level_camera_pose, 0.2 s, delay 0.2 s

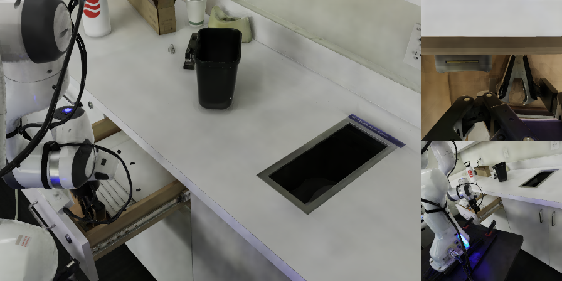R -309 981 828, -2 100 0, -64 -1 77, 53. Camera 849, 0 66 75, 100 0 0
R423745457498600500436499577053

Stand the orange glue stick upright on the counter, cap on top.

R423745458500600499435500576060
